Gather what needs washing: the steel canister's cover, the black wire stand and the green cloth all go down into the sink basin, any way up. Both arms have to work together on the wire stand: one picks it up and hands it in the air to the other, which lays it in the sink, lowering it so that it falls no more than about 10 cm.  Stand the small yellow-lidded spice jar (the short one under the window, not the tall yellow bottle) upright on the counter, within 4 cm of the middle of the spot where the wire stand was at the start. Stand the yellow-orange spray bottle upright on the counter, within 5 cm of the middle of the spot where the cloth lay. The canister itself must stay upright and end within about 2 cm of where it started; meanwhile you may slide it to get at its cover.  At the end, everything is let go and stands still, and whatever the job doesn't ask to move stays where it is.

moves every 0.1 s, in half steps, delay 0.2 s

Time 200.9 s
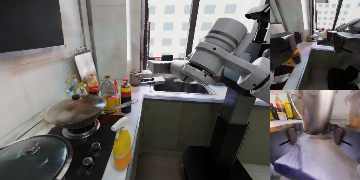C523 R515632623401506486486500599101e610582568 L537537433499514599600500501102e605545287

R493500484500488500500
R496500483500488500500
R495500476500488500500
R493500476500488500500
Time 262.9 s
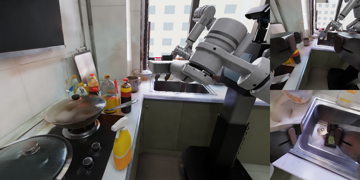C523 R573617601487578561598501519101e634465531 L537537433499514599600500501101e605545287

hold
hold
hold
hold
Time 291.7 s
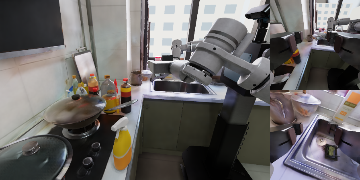C523 R563615601497550586597482514101e596523571 L537537433499514599600500501101e605545287

R567466511498502491500e516462530
R540480507497500493500e510476519
R516492503e504490509
R502496502
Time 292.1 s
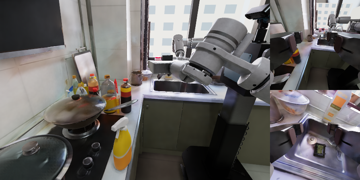C523 R581608604503553585596474512101e599513579 L537537433499514599600500501101e605545287

hold
hold
hold
hold
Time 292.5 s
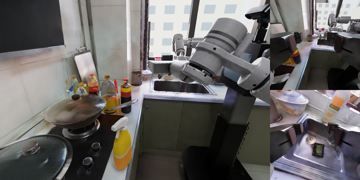C523 R582607604504553585596474512101e600512580 L537537433499514599600500501101e605545287

hold
hold
hold
hold
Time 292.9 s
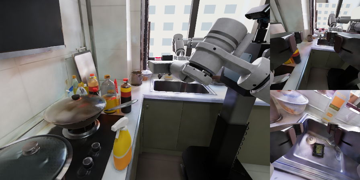C523 R582607604504553585596474512101e600512580 L537537433499514599600500501101e605545287

hold
hold
hold
hold
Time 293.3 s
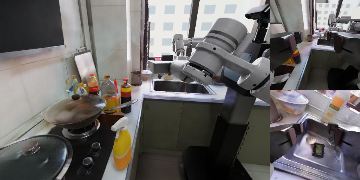C523 R582607604504553585596474512101e600512580 L537537433499514599600500501101e605545287

hold
hold
hold
hold
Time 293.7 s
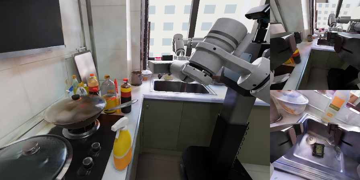C523 R582607604504553585596474512101e600512580 L537537433499514599600500501102e605545287

hold
hold
hold
hold
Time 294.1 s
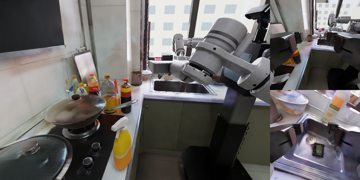C523 R582607604504553585596474512101e600512580 L537537433499514599600500501101e605545287

hold
hold
hold
hold
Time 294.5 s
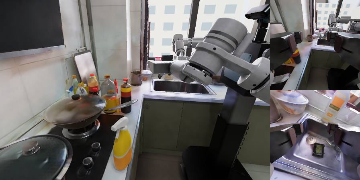C523 R582607604504553585596474512101e600512580 L537537433499514599600500501101e605545287

hold
hold
hold
hold
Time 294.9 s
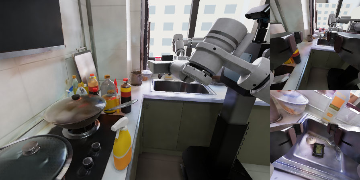C523 R582607604504553585596474512101e600512580 L537537433499514599600500501102e605545287

hold
hold
hold
hold
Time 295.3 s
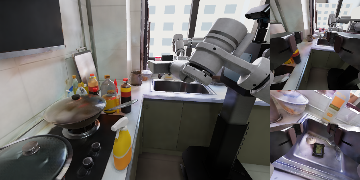C523 R582607604504553585596474512101e600512580 L537537433499514599600500501101e605545287

hold
hold
hold
hold
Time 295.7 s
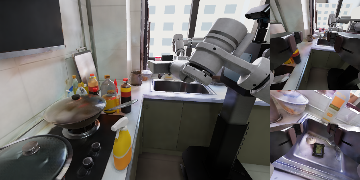C523 R582607604504553585596474512101e600512580 L537537433499514599600500501101e605545287

hold
hold
hold
hold
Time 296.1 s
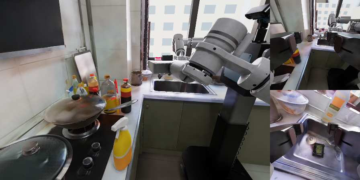C523 R582607604504553585596474512101e600512580 L537537433499514599600500501102e605545287

hold
hold
hold
hold
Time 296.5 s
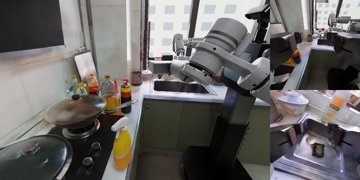C523 R582607604504553585596474512101e600512580 L537537433499514599600500501101e605545287

hold
hold
hold
hold
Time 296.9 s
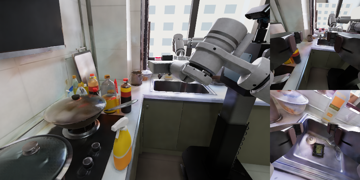C523 R582607604504553585596474512101e600512580 L537537433499514599600500501101e605545287

hold
hold
hold
hold
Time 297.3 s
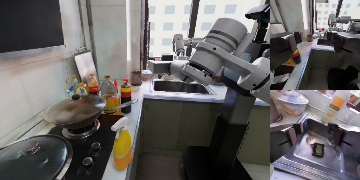C523 R582607604504553585596474512101e600512580 L537537433499514599600500501101e605545287

hold
hold
hold
hold
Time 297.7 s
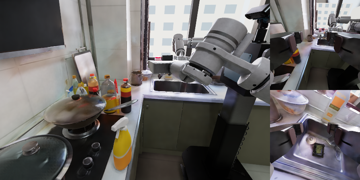C523 R582607604504553585596474512101e600512580 L537537433499514599600500501101e605545287

hold
hold
hold
hold
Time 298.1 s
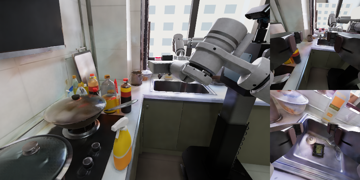C523 R582607604504553585596474512101e600512580 L537537433499514599600500501101e605545287

hold
hold
hold
L496498501e497500503
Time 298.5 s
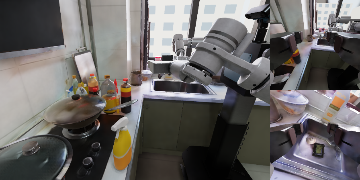C523 R582607604504553585596474512101e600512580 L537537433499514599600500501101e605545287

L486496509502498500500e495504505
L470492516506494501500e495506505
L456490523507490504500e494510507
L443490528509486504500e492514508
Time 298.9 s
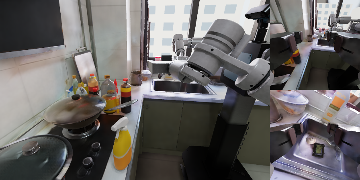C523 R582607604504553585596474512101e600512580 L535537435498513599600500502101e604545288

L433488535512484503500e491516512
L423488534514480503500e488518516
L415488533514478503500e488522518
L412492530514478503500e485522521
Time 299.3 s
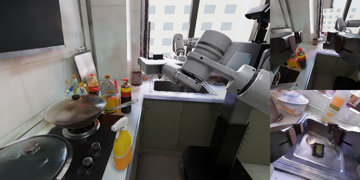C523 R582607604504553585596474512101e600512580 L521534441486505599599502514101e602548291

L402492526516474503500e485524523
L400496519514472503500e487526524
L401500513514470503500e486528526
L401504505514470503500e488528526
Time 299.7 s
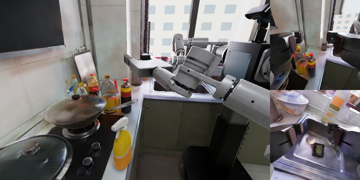C523 R582607604504553585596474512101e600512580 L499531446467494594594503533101e599553295

L405512496512468501500e488530526
L407514486510466500500e490530527
L418520482508468500500e490530527
L424524475508470500500e490528528
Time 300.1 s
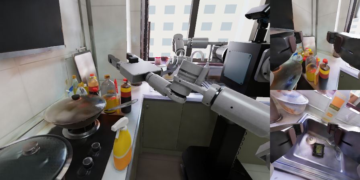C523 R582607604504553585596474512101e600512580 L477531445445484582583501555101e596559300

L433528471508470502500e492532529
L436534464507470497500e494530527
L450536465505472497500e494526525
L458532460505472497500e495522523
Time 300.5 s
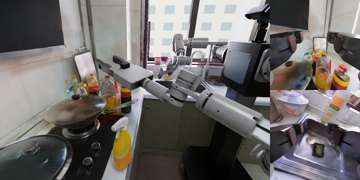C523 R582607604504553585596474512101e600512580 L460536439428479566568497574102e595564306

L465536462502476498500e495520521
L474532468503480497500e498518520
L480528469501482496500e499516516
L485522474500486498500e499512514
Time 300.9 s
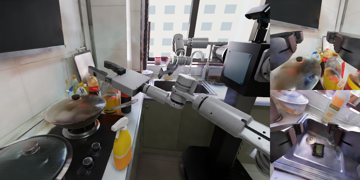C523 R582607604504553585596474512101e600512580 L451543430416479550552494585101e594569310

L490518481502490498500e498510510
L496512491500494498500e499506506
L500504498e500502502
hold
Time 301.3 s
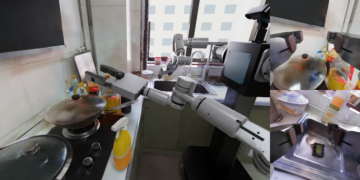C523 R582607604504553585596474512101e600512580 L448547425411480541543493590101e593571312

hold
hold
hold
hold
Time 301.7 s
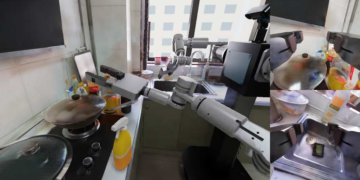C523 R582607604504553585596474512101e600512580 L448548425411480541543493590102e593571313

hold
hold
hold
hold
